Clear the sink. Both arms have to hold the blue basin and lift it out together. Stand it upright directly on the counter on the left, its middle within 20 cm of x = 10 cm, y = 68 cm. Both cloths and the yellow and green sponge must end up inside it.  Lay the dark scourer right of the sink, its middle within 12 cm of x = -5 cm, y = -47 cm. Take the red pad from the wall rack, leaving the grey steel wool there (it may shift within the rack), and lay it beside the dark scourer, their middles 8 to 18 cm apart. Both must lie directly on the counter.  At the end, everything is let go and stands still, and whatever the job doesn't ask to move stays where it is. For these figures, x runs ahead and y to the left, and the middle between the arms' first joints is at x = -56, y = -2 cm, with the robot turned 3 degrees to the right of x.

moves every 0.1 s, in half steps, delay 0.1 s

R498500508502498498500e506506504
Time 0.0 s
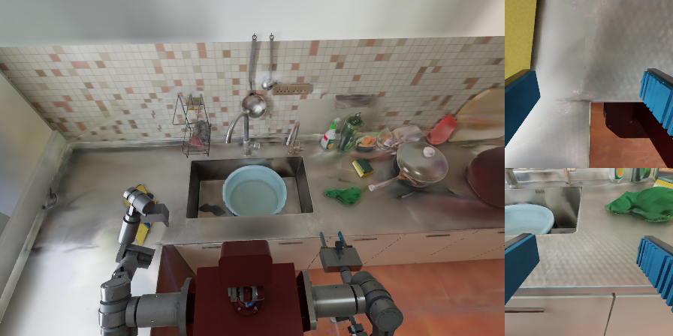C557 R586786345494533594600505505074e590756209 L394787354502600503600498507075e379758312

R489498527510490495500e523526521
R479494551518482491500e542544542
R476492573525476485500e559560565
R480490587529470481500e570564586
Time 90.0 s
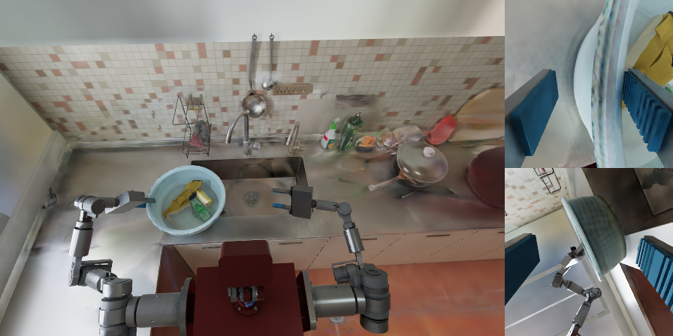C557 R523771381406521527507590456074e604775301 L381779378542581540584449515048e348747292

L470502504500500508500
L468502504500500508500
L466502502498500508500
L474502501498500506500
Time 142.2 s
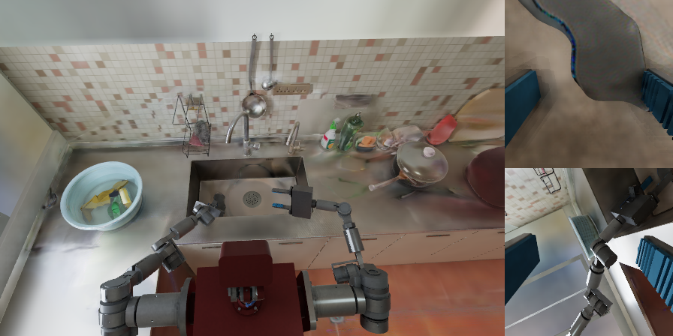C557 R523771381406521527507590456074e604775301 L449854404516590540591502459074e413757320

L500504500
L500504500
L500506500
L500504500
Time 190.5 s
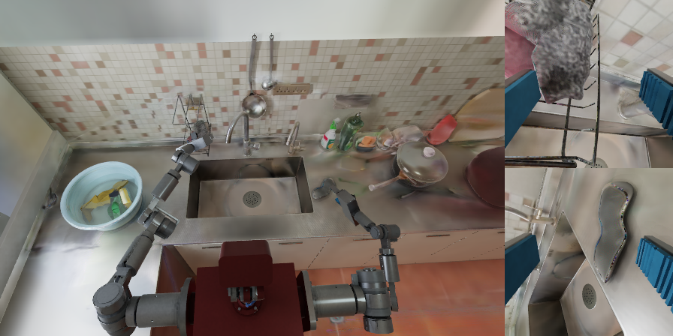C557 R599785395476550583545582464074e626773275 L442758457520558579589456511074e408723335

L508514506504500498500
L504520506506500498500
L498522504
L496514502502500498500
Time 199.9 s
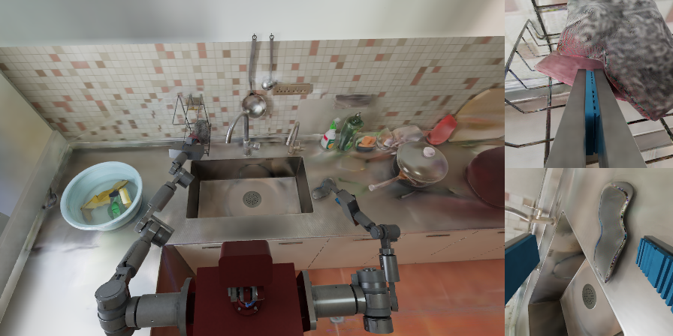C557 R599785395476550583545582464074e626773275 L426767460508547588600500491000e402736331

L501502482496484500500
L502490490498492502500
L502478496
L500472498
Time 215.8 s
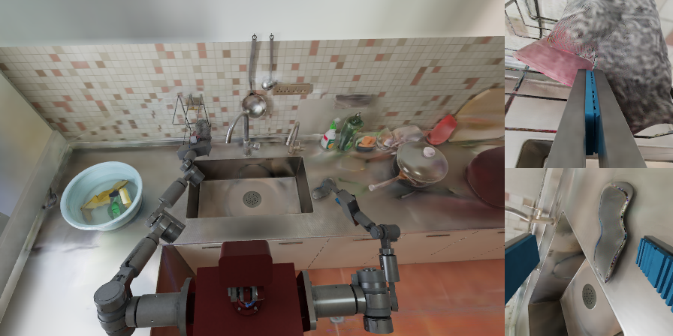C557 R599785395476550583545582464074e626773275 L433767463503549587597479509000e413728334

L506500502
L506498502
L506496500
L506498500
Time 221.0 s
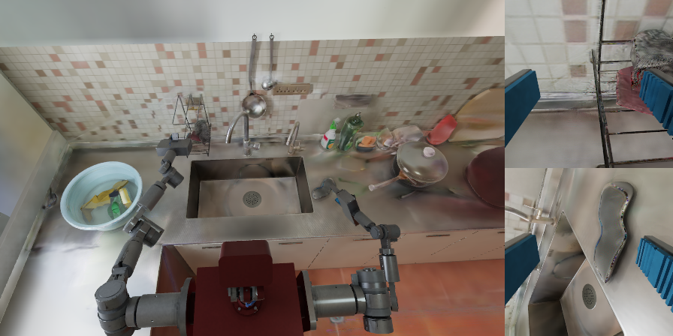C557 R599785395476550583545582464074e626773275 L409758464501538592600496500075e392734331

L492500502
L494500502502500502500
L494498502
L494498502
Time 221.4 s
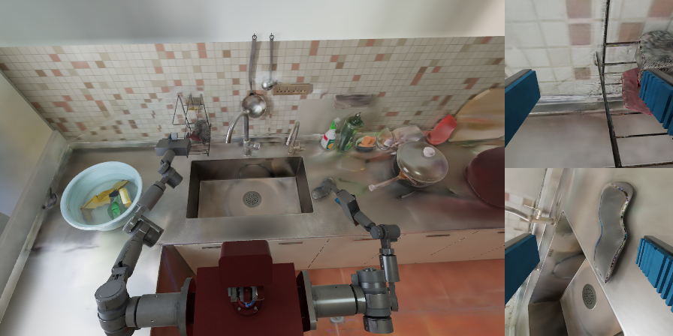C557 R599785395476550583545582464074e626773275 L408758465501537593600498500075e391734331

L494500502502502502500
L496498502
L494498502
L496498502
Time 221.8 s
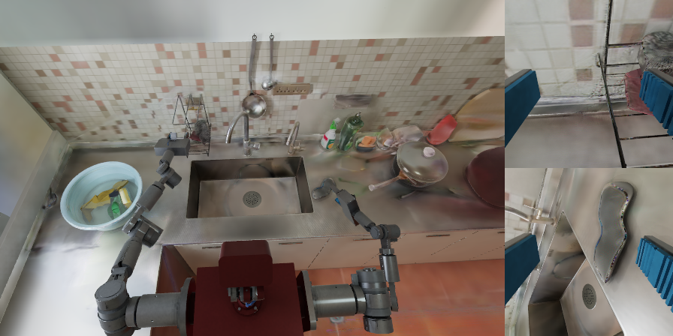C557 R599785395476550583545582464074e626773275 L407758465501537593600498499075e391734331

L494498502
L494498502502500502500
L494500502e506506498
L496500502
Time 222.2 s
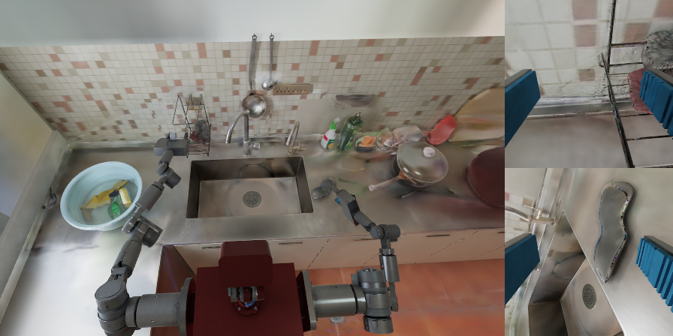C557 R599785395476550583545582464074e626773275 L405758465501536593600499499075e391734331

L494500502502500502500
L496498502
hold
hold
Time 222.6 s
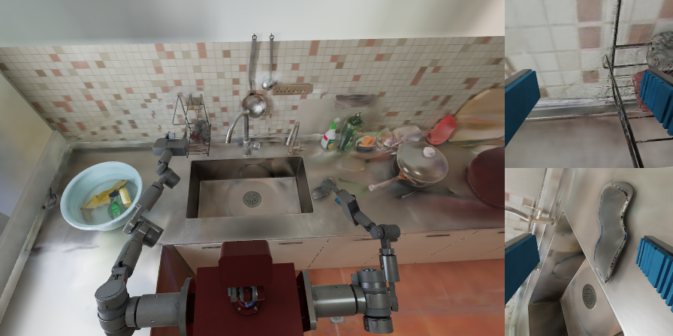C557 R599785395476550583545582464074e626773275 L405758466501535594600501499075e391735331

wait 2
L500510506
L501522510
L502516508
L500514508
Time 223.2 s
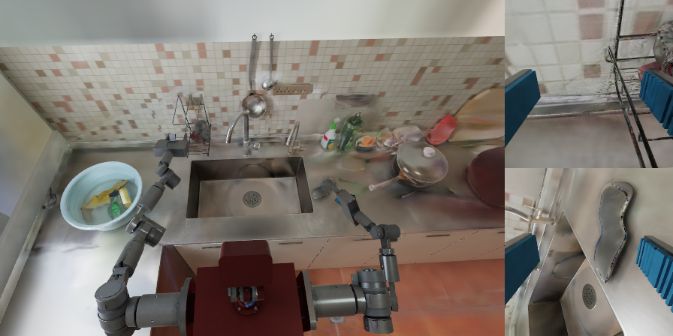C557 R599785395476550583545582464074e626773275 L405762467500536593600501499075e394734331

L501516512
L502512508
L504506506
L500512506
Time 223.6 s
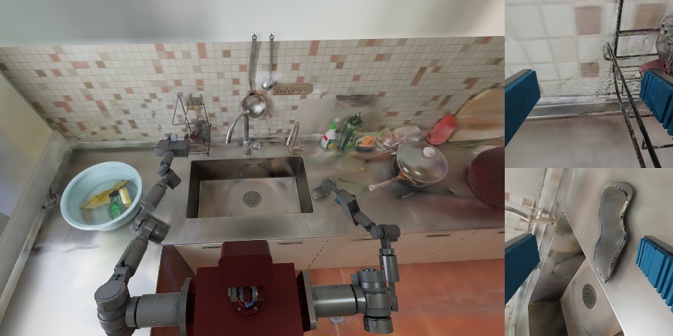C557 R599785395476550583545582464074e626773275 L405764469501535594600499499075e399732333

L504506504
L502504502
L502504502
L502504502
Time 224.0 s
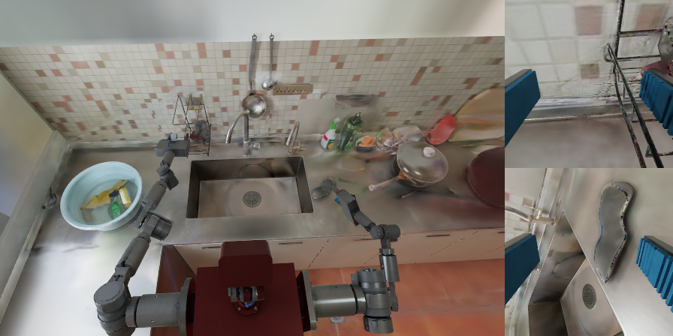C557 R599785395476550583545582464074e626773275 L405765470501534594600499499075e401729334

L506504502
L510502502
L510502500
L512502499
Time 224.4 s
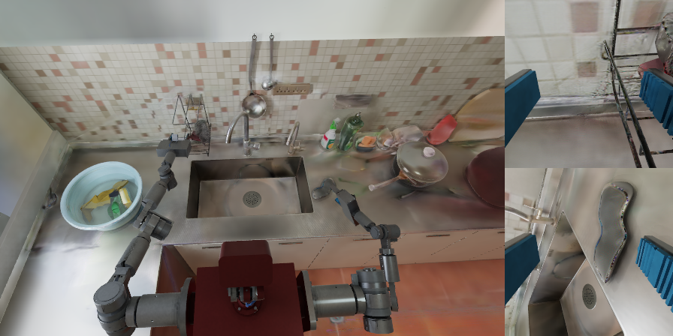C557 R599785395476550583545582464074e626773275 L407765469501535594600500499075e402729334

L508500498
L506500494
L506500492
L506502490e470518495
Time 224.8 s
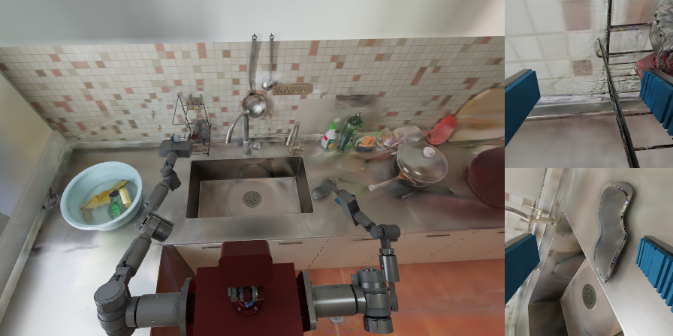C557 R599785395476550583545582464074e626773275 L409766469501535594600501499075e401731333

L502504492e478506497
L502502494
L502502494
L502502494
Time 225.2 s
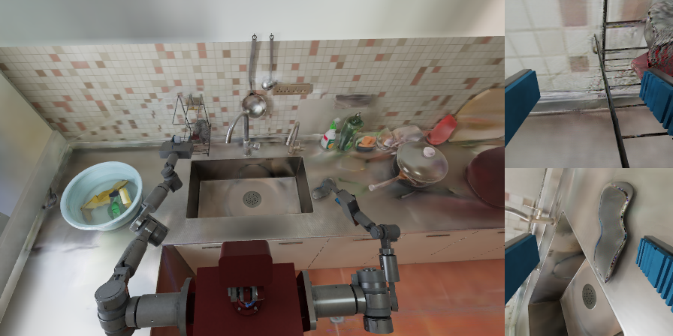C557 R599785395476550583545582464074e626773275 L410766467501535594600500499075e397734332

L504500496
L502500496
L502500496
L502502496
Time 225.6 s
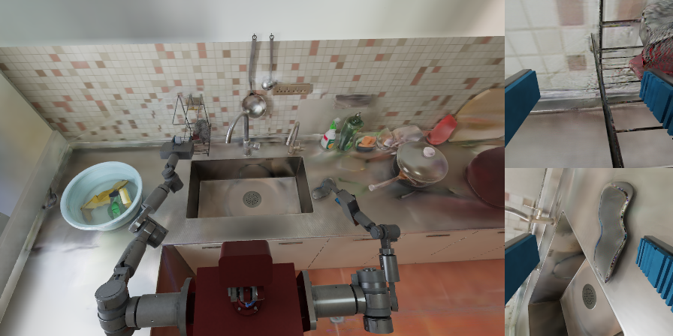C557 R599785395476550583545582464074e626773275 L410766466501535594600500499075e396735331

L502500496
L502500496
hold
L500500496
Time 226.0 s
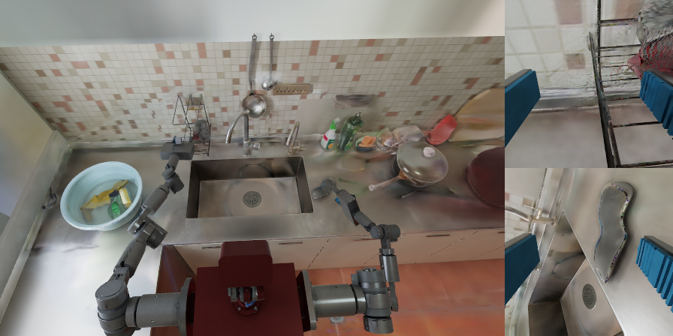C557 R599785395476550583545582464074e626773275 L411766465501535594600500499075e395736331

L502500496
L502502496
L502500496
L502500496
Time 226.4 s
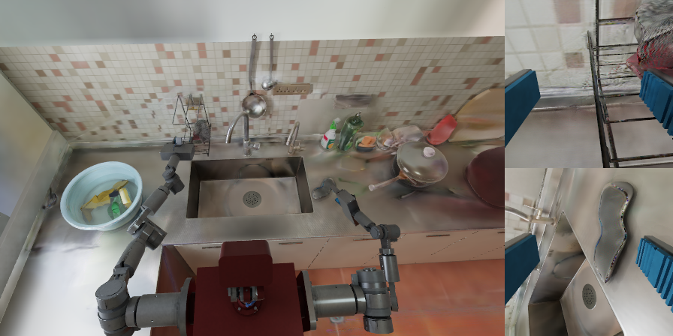C557 R599785395476550583545582464074e626773275 L411766465501535594600500499075e394737330

hold
hold
hold
hold
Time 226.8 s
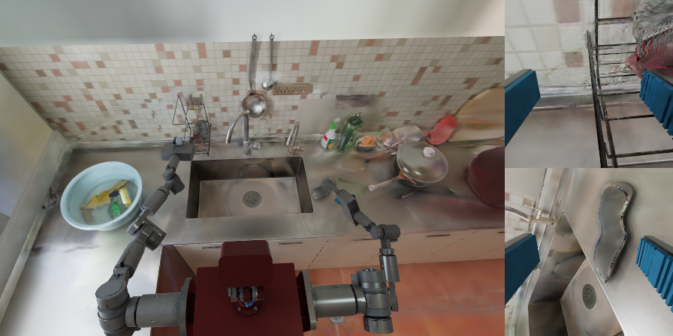C557 R599785395476550583545582464074e626773275 L411766464501535594600500499075e393738330

hold
L494500498
L486498495
L484488493
L487480489
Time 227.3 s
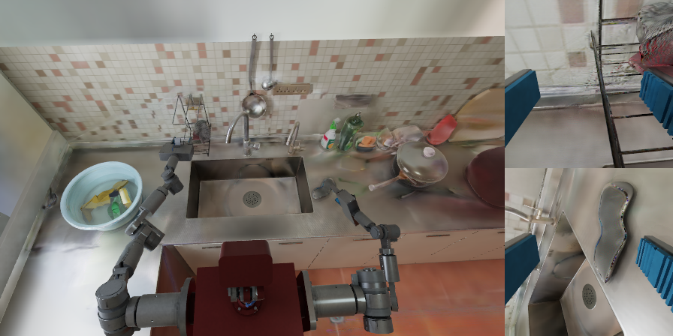C557 R599785395476550583545582464074e626773275 L409765463501535594600500499075e391738330

L492488494
L496488492
L501480488
L501476486
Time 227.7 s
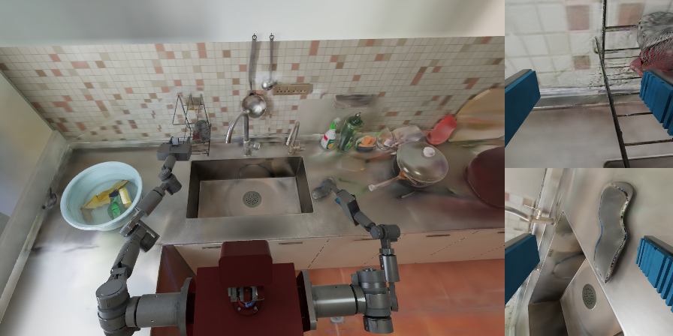C557 R599785395476550583545582464074e626773275 L409762461501535594600500499075e387738329

L501476486
L500484490
L508486492499496490500
L517484489497490478500
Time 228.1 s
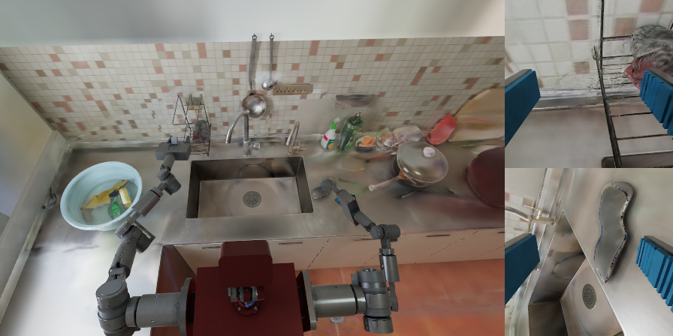C557 R599785395476550583545582464074e626773275 L409758459500536593600498500075e384737328

L517486489497490478500
L518488491497488476460
L520490491498484468460
L524492491498486466475
